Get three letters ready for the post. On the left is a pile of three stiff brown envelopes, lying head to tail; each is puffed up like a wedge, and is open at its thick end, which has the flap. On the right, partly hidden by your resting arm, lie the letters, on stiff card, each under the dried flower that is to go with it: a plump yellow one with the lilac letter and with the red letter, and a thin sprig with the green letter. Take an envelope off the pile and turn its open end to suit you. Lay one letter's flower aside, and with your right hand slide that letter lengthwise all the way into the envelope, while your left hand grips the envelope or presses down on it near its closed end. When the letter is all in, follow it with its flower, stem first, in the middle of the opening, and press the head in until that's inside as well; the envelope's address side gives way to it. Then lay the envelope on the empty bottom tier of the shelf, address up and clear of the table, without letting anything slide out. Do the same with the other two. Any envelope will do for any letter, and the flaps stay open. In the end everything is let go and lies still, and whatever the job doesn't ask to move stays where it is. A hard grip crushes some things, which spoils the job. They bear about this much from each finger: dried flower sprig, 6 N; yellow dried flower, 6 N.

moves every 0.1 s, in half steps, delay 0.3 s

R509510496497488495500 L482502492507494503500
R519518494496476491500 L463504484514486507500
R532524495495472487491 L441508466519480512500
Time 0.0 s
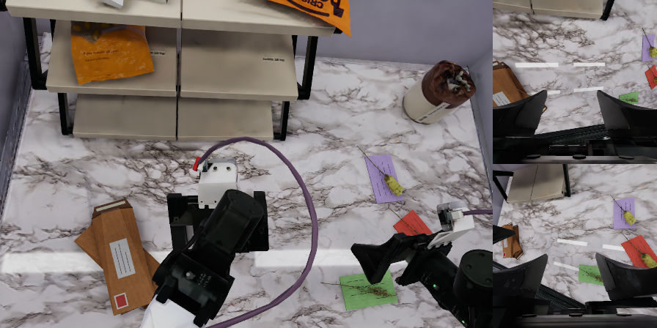C568 R589675284461554574591531526104 L516681291514574566598479503104

R533526492495468485491 L430500461527476512500
R526524490495468487493 L432494464529476512500
R526522490497468486493 L432498464529474512500
R529524491497468486493 L430502463528474514500
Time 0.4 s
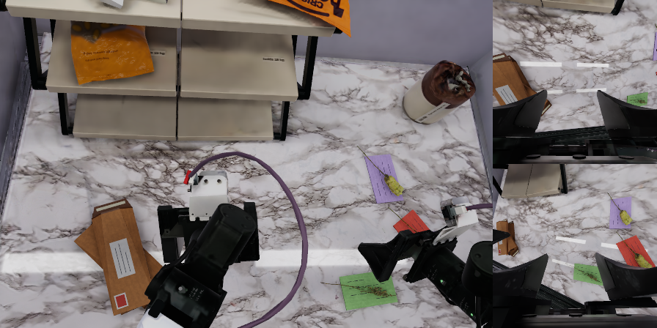C568 R594678285459558570591528530096 L509685285506573568599484507104

R531526493497468486495 L427508457526474517500
R537532494496464482491 L424508454526474517500
R541534493496460480492 L421510450525472519500
R537530494498460482494 L423514452520474518500
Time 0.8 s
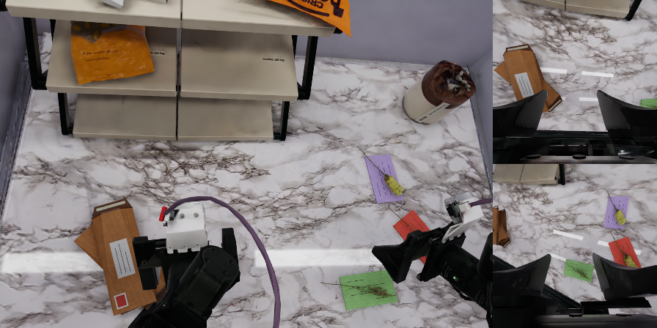C568 R601681286455562565589524538090 L500686277496565576598489515104

R547526498498458480489 L421516452517474521500
R554522502501456479489 L420518453515474521500
R557516508503456479492 L424518454515476521500
R562518511503456477489 L426518453513476522500
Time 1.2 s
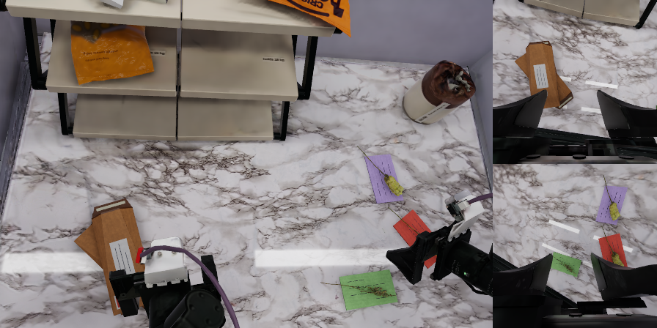C568 R609688285454569556586519547080 L491687269486554583597492522104

R562518511505454476489 L426516455513476520500
R562520511503454477492 L427516457513476520500
R558518509504460481490 L439514465512480518500
R545512508505464485490 L453510474509486514500
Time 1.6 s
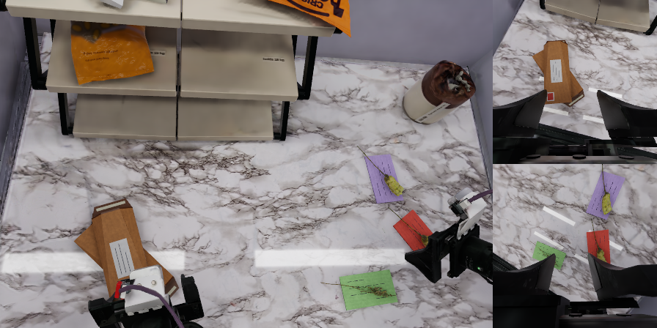C568 R621693287455576547580512559063 L484689263478547586596494528104

R535506509506470488493 L465508481507488513500
R527502508504474491500 L468504487507490511500
R521500510503478495500 L473504490507492511500
R512496508503484497500 L476502493506492509500
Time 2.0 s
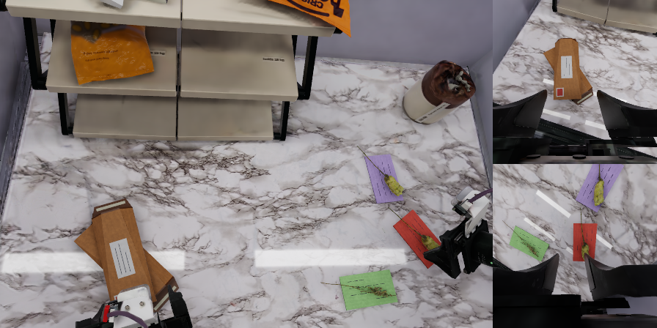C568 R631698288457581540573505568053 L479691258473543587595496531104

R510496506502488500495 L478500495506492509500
R506494507502490502495 L481500496504494509500
R508494506500492502500 L483500498504494509500
R510496508500492502500 L484500500504494509500
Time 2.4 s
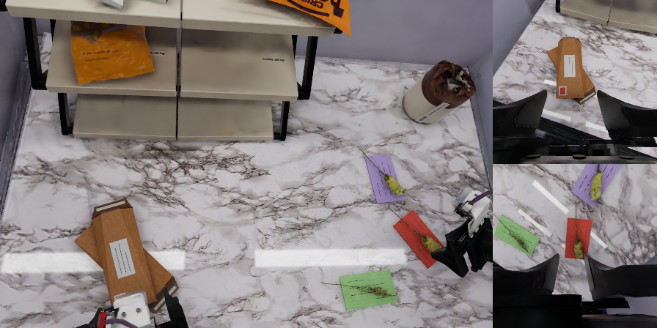C568 R634699289458582538568502573051 L478691257472541587595496532104

R510496506500492502500 L485500499504496507500
R506494507500492502500 L490500500501496506500
R501492504500494502500 L494500499
R495490505501494504500
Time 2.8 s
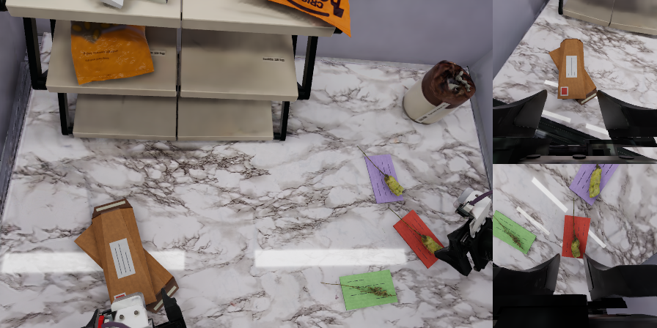C568 R637700289458583537567501574049 L477691257470539587594498534104

R495488503501496504500
R495488503501496504500
R495488503501496504500
R495490503
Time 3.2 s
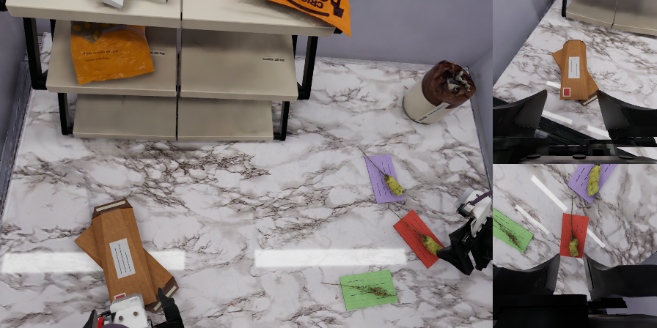C568 R637701289458583536566501575049 L476691257468538587594499535104

R494496501
R496498499
R496500499
hold
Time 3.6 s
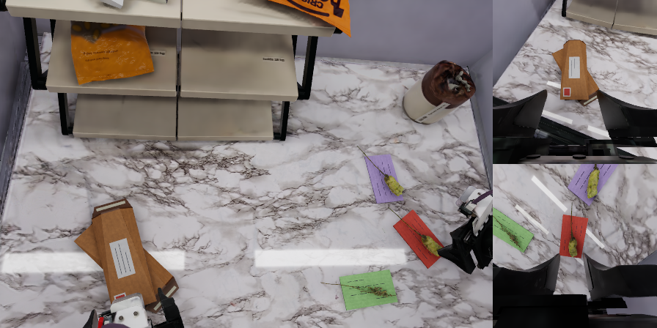C568 R637699290457583536565501576049 L476691257468538587594499535104

hold
hold
hold
R508514508504500499493 L509514514501506496500
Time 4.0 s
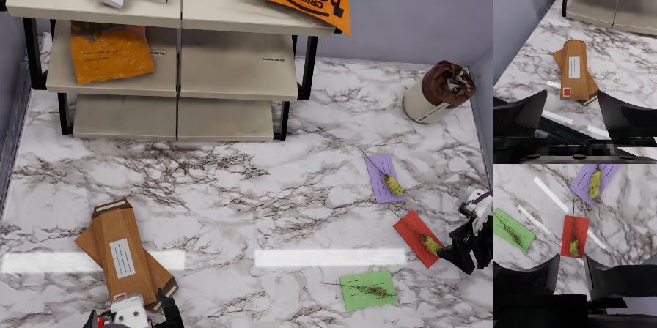C568 R637699290456583535565502576049 L476691257468538587594499535104

R513528513508502498493 L516530527502512491500
R513544511506502499493 L508542527501506496500
R510540506 L517526523500510498500
R502532500 L524506517500514500500
R502518500 L525496513502514498500
R502512498 L518496508502510498500
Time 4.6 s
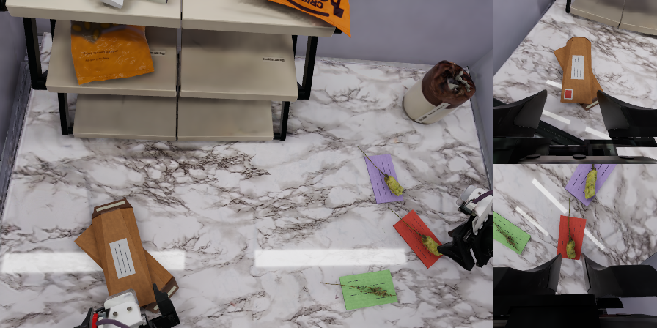C568 R638703291456582537566501575041 L473697259465539585592499538104

R499514494 L516498507501508496500
R498514492 L513500505501506496500
R498512492 L513500505501506496500
R499508496 L509500502
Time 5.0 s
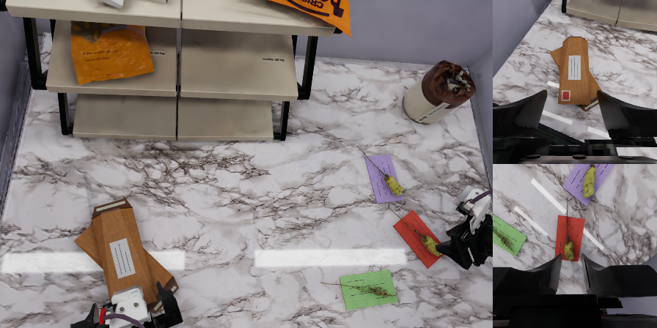C568 R639703292457582538566500575041 L475696260468538587594500535104

L504500501
hold
hold
hold
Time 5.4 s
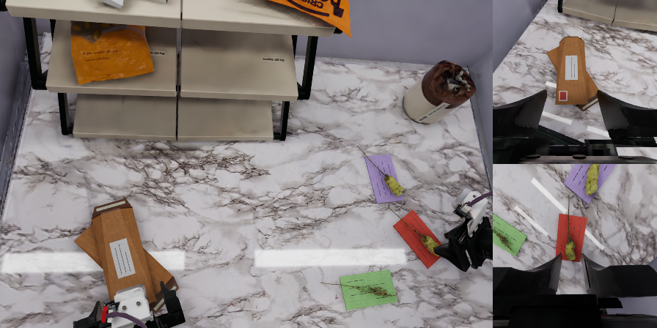C568 R638705291457582538566500575041 L476696261470539587594498533104

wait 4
R499508496 L501504506497502497500
R501516494 L505508511492506494500
R499528494 L494512512491500498500
R502536500 L488512511493496504500
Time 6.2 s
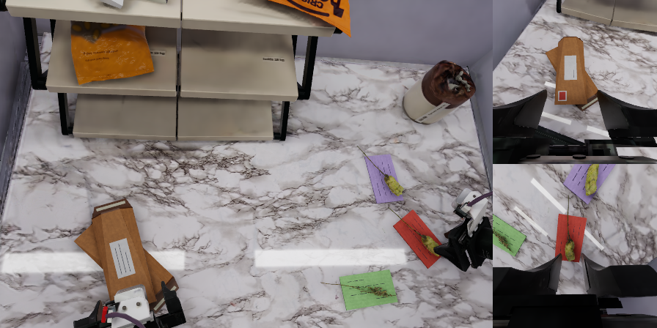C568 R638705291457582538566500575041 L477696261472539588595498532104

R500538502500500498500 L495512507494498508500
R500534502500500498500 L501512506494500510500
R501524504 L503506503496500509500
R503512505 L501504504498500511500
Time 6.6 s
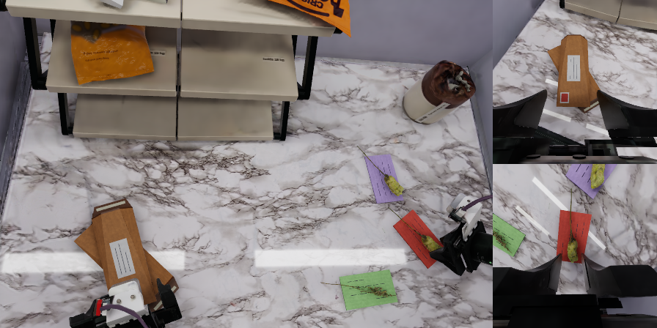C568 R638711289456582536566502575041 L475699262469542585594500535104

R504504507 L499504504499498513500
R504500507 L495504505499496515500
R503500503 L493506504500494516500
R500502502 L493504506502494516500
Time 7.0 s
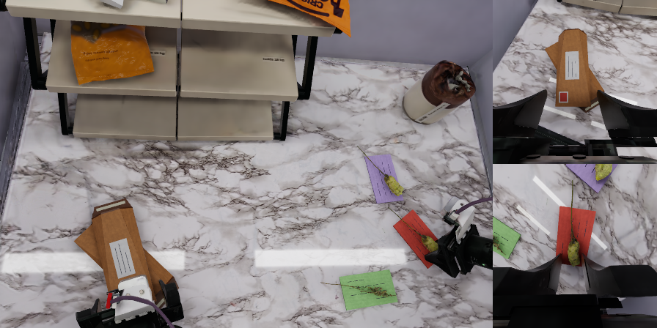C568 R638714289456582536566502575041 L476701262469544584594505533104

L493502506503494514500
L490506502499494515500
L489512496498494517500
L487510495497494515500
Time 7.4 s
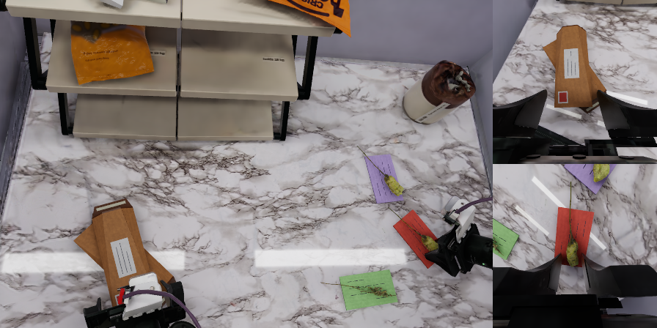C568 R638714289456582537566501575041 L476702262466544583594513531104

L486510493497496513500
L486510491496496509500
L485512489494496510500
L485510489494496510500
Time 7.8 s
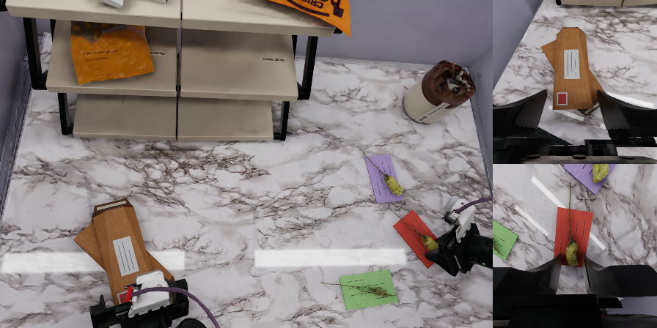C568 R638714290457582537566501575041 L477702263464542583593516533104

L485510489494498510500
L485510489494498510500
L485510489494498510500
L485510489494498510500
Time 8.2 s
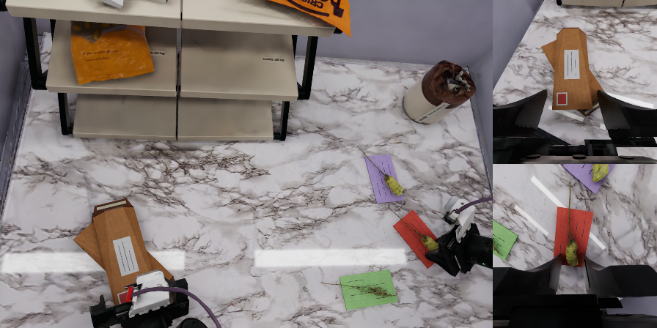C568 R638714290457582537566501575041 L477702263463542583593515533104

L488510491494498508500
L490508492494500508500
L490510492493500506500
L492508492493500506500
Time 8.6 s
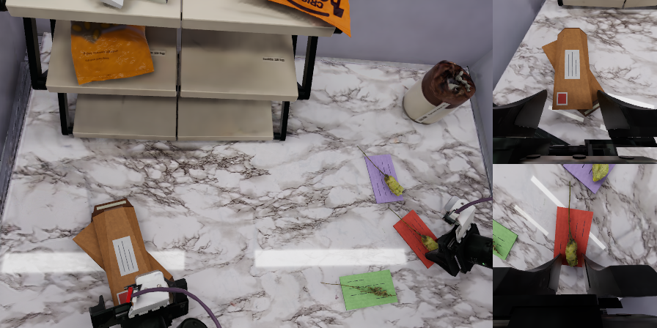C568 R638714290457582537566501575041 L476702263462541583593516534104

R500504500 L495506495495500505500
R500506500 L497504497498500502500
R500506500 L495504497497500503462
R500506500 L497504497497500503462
R500506500 L497504497497502503473
R500506500 L502502498498502500488
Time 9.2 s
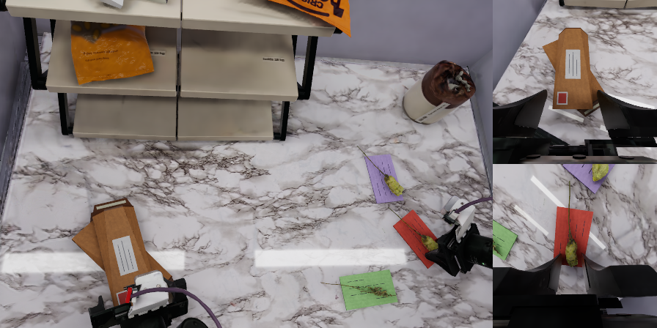C568 R638714290457582537566501575041 L476702263462541583592516535093

R500506500 L500502500498502500488
R500506500 L500502500498502500488
R500506500
R500506500
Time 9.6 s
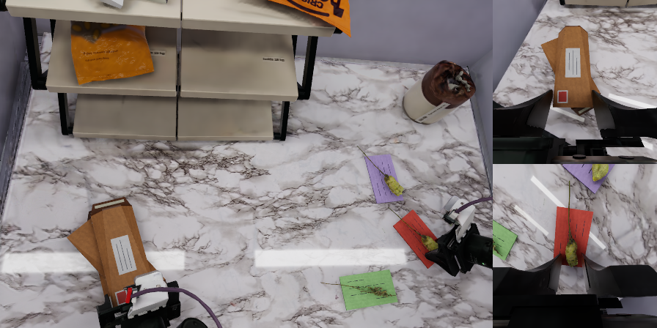C568 R638714290457582537566501575041 L476703263461541583592517535079

R500506500 L504484501502508500490
R500506500 L507466503504512499490
R500506500 L522436516512524491490
R500506500 L540410530520532481490
R500506500 L552408541523538476490
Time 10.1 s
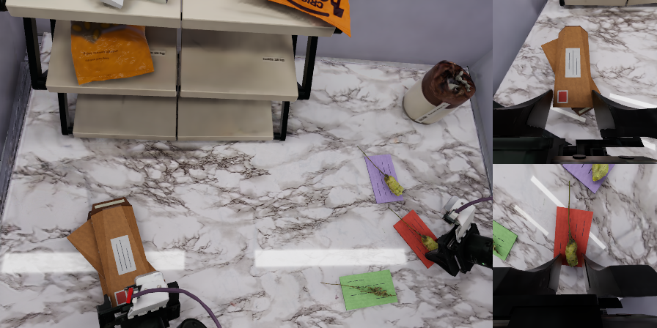C568 R638714290457582537566501575041 L475702262462541583592520532079

R500506500 L560412546525540474490
R500506500 L562426545523542476490
R500506500 L564430547525544476490
R500506500 L564432549525544476490
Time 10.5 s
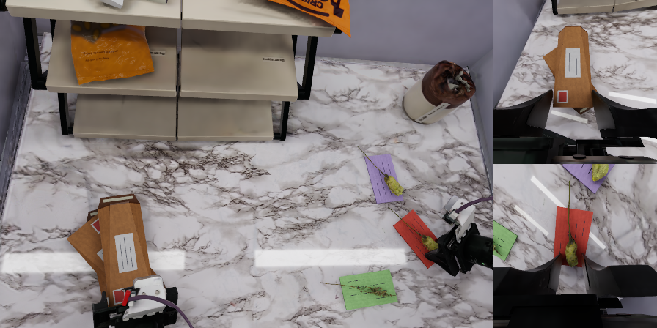C568 R638714290457582537566501575041 L476698263474541588596518521079

R500506500 L564434547527544475490
R500506500 L566436547528544477490
R500506500 L566436547528544477490
R500506500 L566428547530544479490
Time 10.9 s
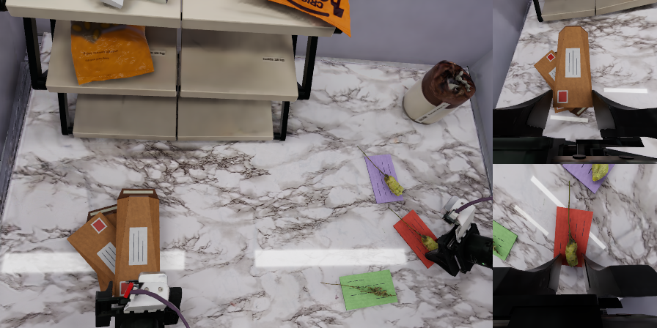C568 R638714290457582537566501575041 L480697267491542590599513504079

R500506500 L562426547532544478490
R500506500 L562424547532544480490
R500506500 L560422548532546480490
R500506500 L563418549535548482490
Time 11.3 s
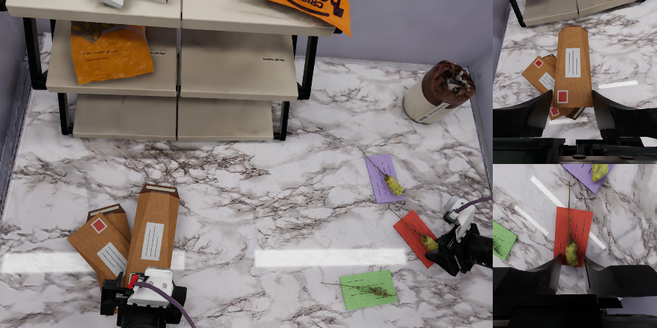C568 R638714290457582537566501575041 L484697269504543590599510491079

R500506500 L563416549537548481490
R500506500 L563412551539552483490
R500506498 L563410553539552483490
R500506500 L561408554540554485490
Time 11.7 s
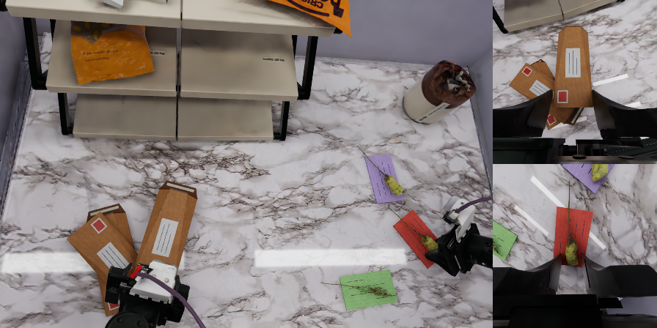C568 R638714290457582537566501575041 L488698272520544588597505476079

R500506500 L562406556542558484490
R500506500 L563400560544560486490
R500506500 L562396564546562487490
R500506500 L565396569546568487490
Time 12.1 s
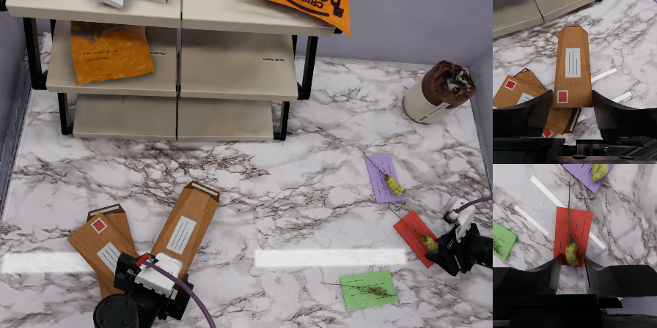C568 R638714290457582537566501575041 L493701274539545581591498458079

R500506500 L562398576549570489490
R500506500 L562414574545576490490
R500506498 L563430570541580491490
R500506500 L567442569539584489490
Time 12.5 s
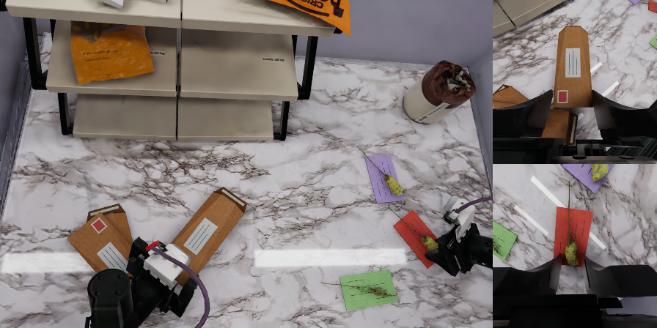C568 R638714290457582537566501575041 L500702278560543567577490437079

R500506500 L566458565534586488490
R500506500 L564466557528582489490
R500506500 L564470547524578488490
R500506500 L560468538522570487490
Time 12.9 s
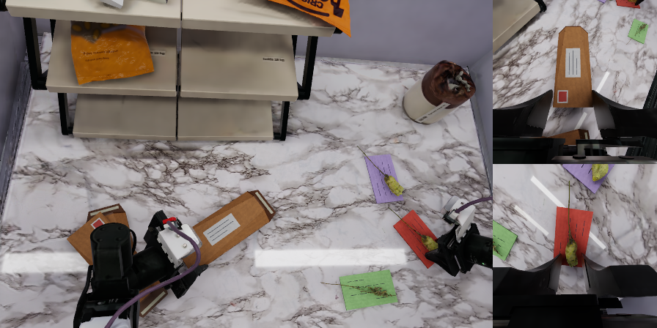C568 R638714290457582537566501575041 L507703286580540545552490415079

R500506500 L554470531519564485490
R500506500 L549476526517558486490
R500506500 L547478526515552484490
R500506500 L542494531517540486490
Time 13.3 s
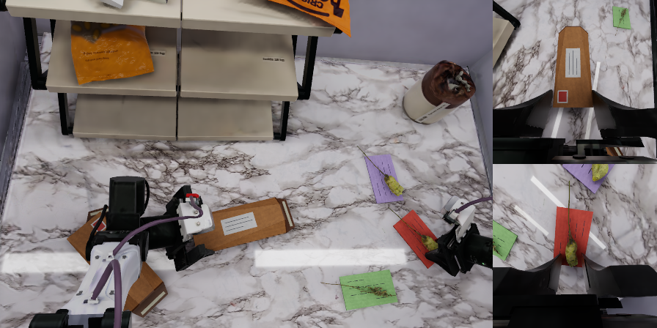C568 R638714290457582537566501575041 L515705293590540517521493402079

R500506498 L538510539519528485490
R500506500 L529514530518516488490
R500506500 L524512532517508492490
R500506500 L520498532515504495490
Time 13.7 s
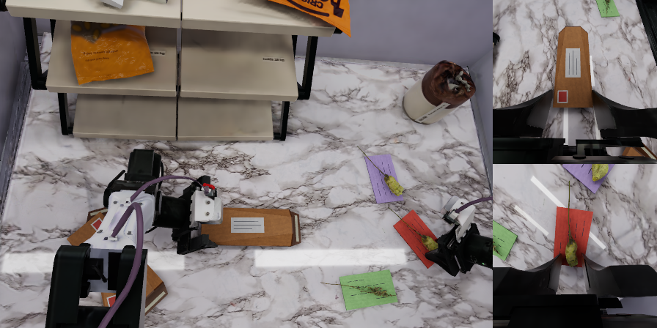C568 R638714290457582537566501575041 L519710295591541497499496400079

R500506500 L517502531513502501490
R500506500 L514502527511502502490
R500506498 L514504526509502504490
R500506498 L512502524507500505490
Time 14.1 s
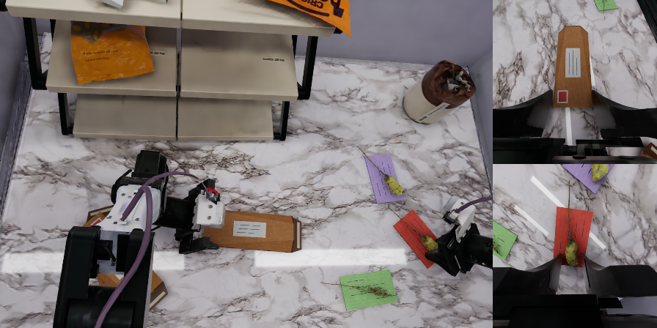C568 R638714290457582537566501575041 L520712295591540495495498400080

R500506500 L509502523507500503490
R500506498 L509502523505500503490
R500506498 L509502523505500503490
R500506498 L509502523505500503490
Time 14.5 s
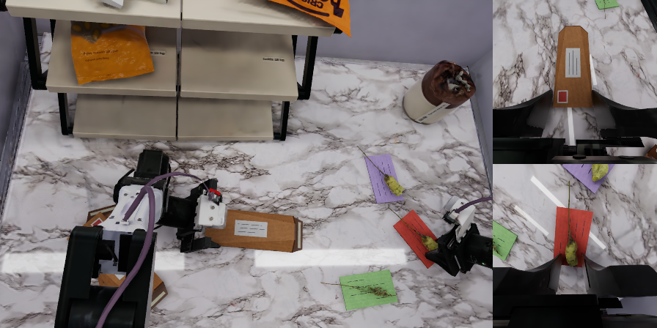C568 R638714290457582537566501575041 L521713296591541495495500400080

R500506500 L509502523505500503490
R500506500 L509502523505500503490
R500506498 L509502523505500503490
R500502498 L505502511505500503490
R500500498 L500502498505500503490
R500500500498498500476 L500502498505500503490
R500500500498498500476 L500502500505500503490
R502500498498498500482 L499502506505500505490
R501500496 L500502510505500505490
R501500496 L500502510505500505490
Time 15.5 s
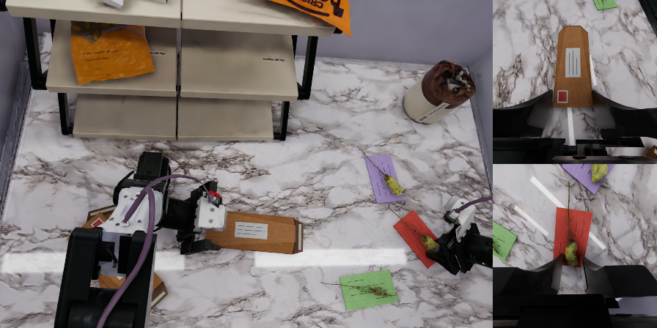C568 R638714290457582538566501575019 L521713294592540495494500400080

R501500496 L500502510505498505490
R501500496 L500502510505498505490
R501500496 L500502510505500505490
R497482486492500502500 L499502513505500505490
R492464475487500505500 L499502513505500505490
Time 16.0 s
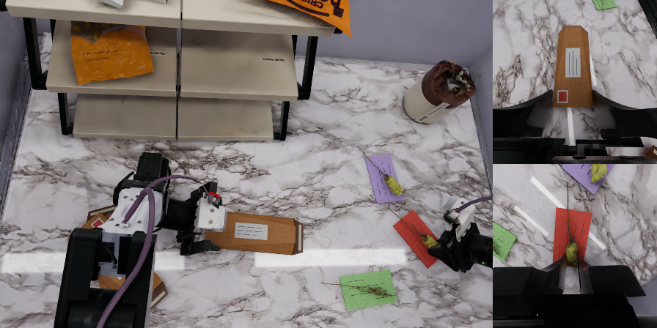C568 R638714290457582537566501575019 L521713294592540495495500400080

R495438489491498504500 L499502513505500505490
R498412511498496502500 L499502513505500505490
R503416524506496501500 L499502513505500505490
R502428547510492498500 L501502512505500505490
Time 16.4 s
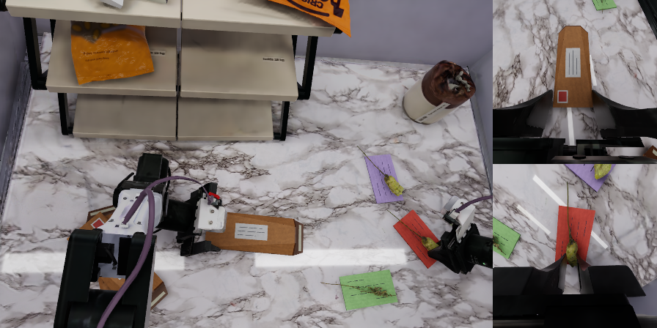C568 R637713287455584532566507574019 L521713294592540495495500400080

R499448560508486498500 L501502512505500505490
R495462552508486498500 L499502513505500505490
R499476566506484501500 L501502512505500505490
R497484568504484501500 L501500512505500505490
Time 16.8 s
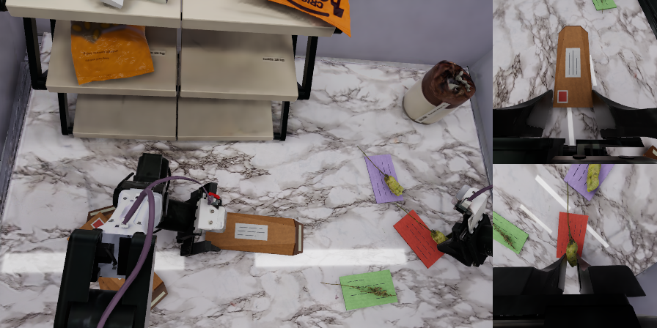C568 R638704293455584532565505576019 L521713294592540495495500400080

R496482583504482501500 L501500512505500503490
R495480594506480501500 L501500512505500503490
R494478592506478501500 L501500512505500503490
R496476589506478501500 L501500512505500503490
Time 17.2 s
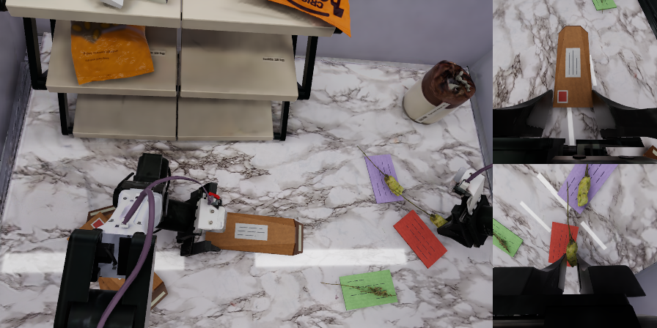C568 R639704304454584529560506580019 L521713294592540495495500400080

R496480589506480501500 L501500512505500503490
R495482587507480503500 L501500512505500503490
R493484577509482502500 L501500512505500503490
R495498567511486502500 L501500512505500503490
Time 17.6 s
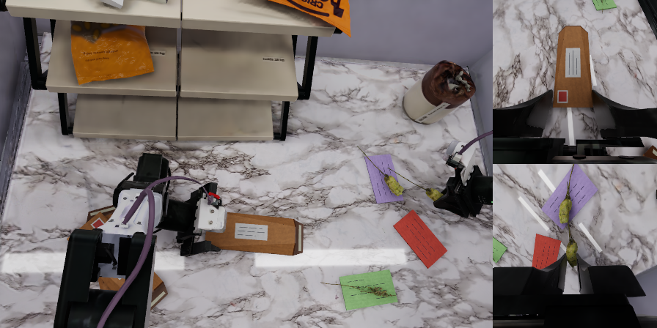C568 R639704318452584525553505585019 L521713294592540495495500400080

R494512553511488502500 L501500512505500503490
R493526532509492504500 L501500512505500503490
R493534522509494504500 L501500512505500503490
R493526514509496504500 L501500512505500503490
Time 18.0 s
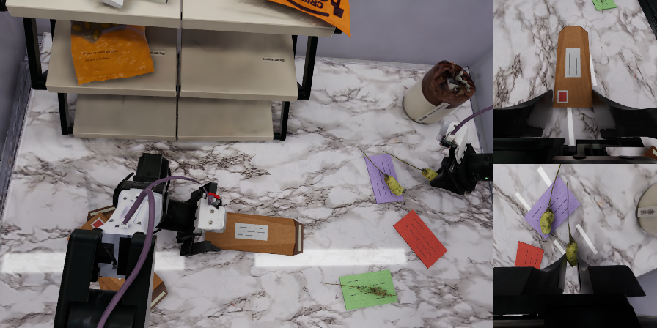C568 R640707329452584523548504588019 L521713294592540495495500400080

R492524508507496505500 L501500512505500503490
R492510508507496505500 L501500512505500503490
R492500510507496505500 L501500512505500503490
R492498508507496505524 L501500512505500503490
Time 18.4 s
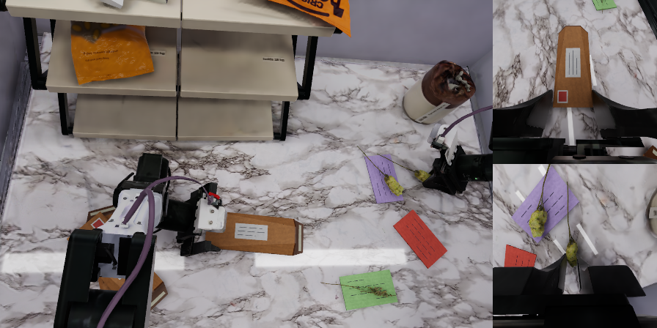C568 R640714329451584522547504588019 L521713294592540495495500400080

R492498508507496505524 L501500512505500503490
R492498508507496505518 L501500512505500503490
R493498506505496503500 L501500512505500503490
R493498506505496503500 L501500512505500503490
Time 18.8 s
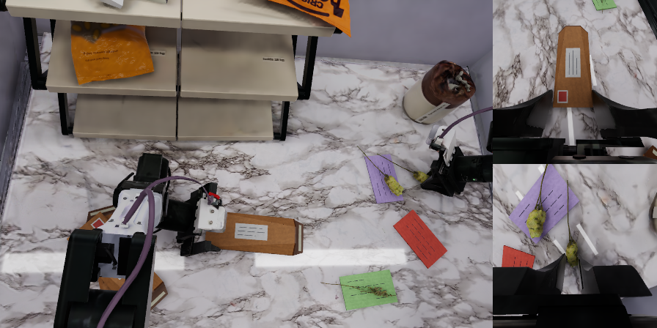C568 R640714330451584523547504588041 L521713294592540495495500400079

R493498504505496503500 L501500512505500503490
R493498504505496503500 L501500512505500503490
R490480494499496504500 L501500512505500503490
R490462484495498505500 L501500512505500503490
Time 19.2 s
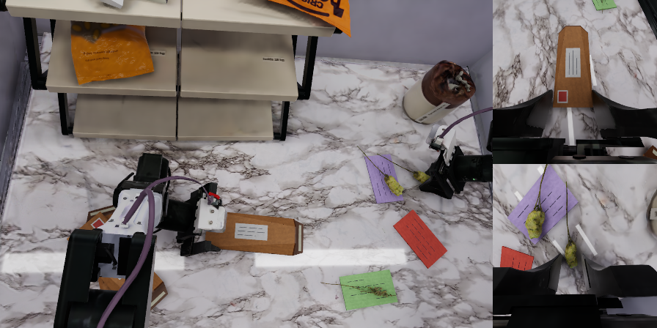C568 R640714330451584524547502588042 L521713294592540495495500400079

R491432488497498505500 L501500512505500503490
R491402496 L501500512505500503490
R495400503503500505500 L501500512505500503490
R497394503514506507508 L501500512505500503490
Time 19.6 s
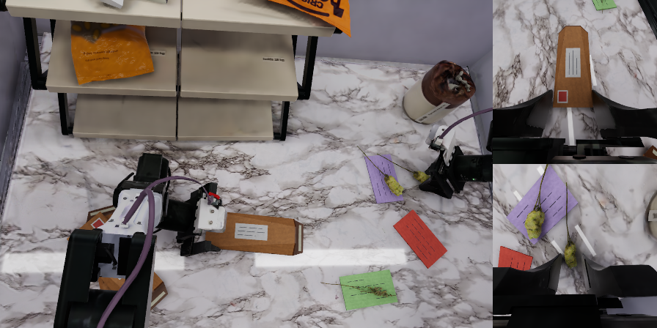C568 R639714330450584522546503589042 L521713294592540495495500400079

R495400489519510510508 L501500512505500503490
R496408456522518516514 L501500512505500503490
R500418436523524519509 L501500512505500503490
R505432448520522518507 L501500512505500503490
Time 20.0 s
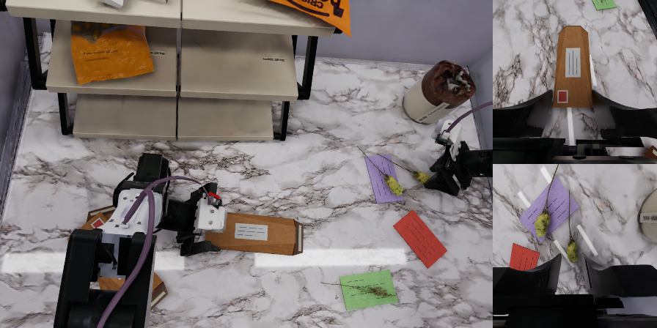C568 R638707329449583522546504589049 L521713294592540495495500400079

R512440454522526517510 L501500512505500503490
R508450455524526517509 L501500512505500503490
R505458448520524518507 L501500512505500503490
R506456445524524517510 L501500512505500503490
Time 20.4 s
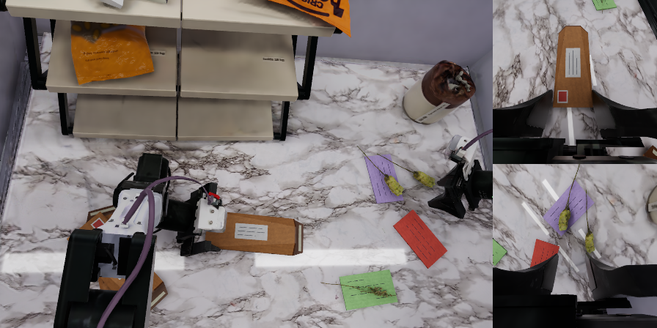C568 R638701318446578531553503585060 L521713294592540495495500400079

R509454451528526516510 L501500512505500503490
R506464447526524517507 L501500512505500503490
R505468448524522515510 L501500512505500503490
R506470462523520513509 L501500512505500503490
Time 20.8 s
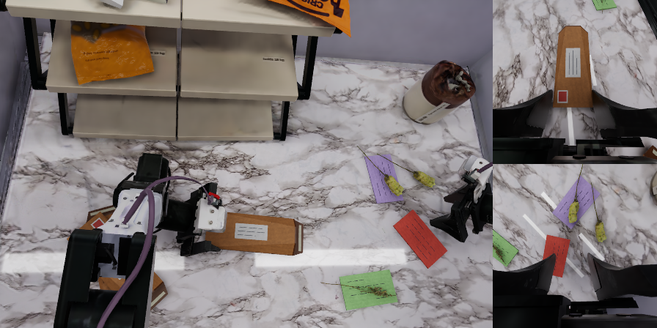C568 R638701303445572542564503577074 L521713294592540495495500400079

R504476464519518512507 L501500512505500503490
R505476470517516511500 L501500512505500503490
R506476480516512509500 L501500512505500503490
R505476485514510509505 L501500512505500503490
